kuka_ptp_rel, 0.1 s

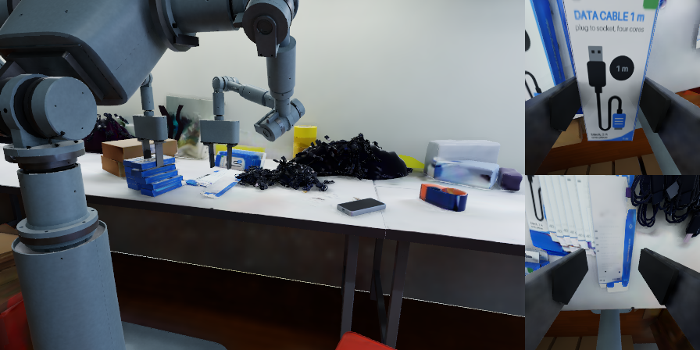R joints -3 96 -149 76 -148 103 63, 465 -62 95, 0 0 -100, -5 -100 0, 65. L joints -9 76 -18 -110 -57 107 -65, 363 168 114, 1 -1 -100, -32 -95 1, 62. Camera -647 -542 382, 93 26 -26, 27 -96 0

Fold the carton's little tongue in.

R: GRIP(65.8)
L: PTP_REL {A1 -0.01, A2 0.14, A3 0.07, A4 0.16, A5 0.06, A6 -0.07, A7 -0.03}
L: GRIP(48.1)
